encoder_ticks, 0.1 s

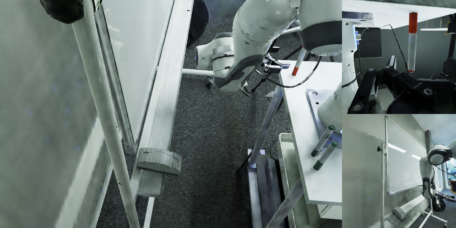R joints 38 52 -48 -133 -5 97 143, 177 -207 154, -95 -28 -15, 28 -96 2, 88. Camera 513 692 846, 6 -65 -76, -100 -9 0
2485,2639,1498,538,1991,3155,3678,88

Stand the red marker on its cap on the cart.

2528,2601,1449,547,1979,3088,3661,88
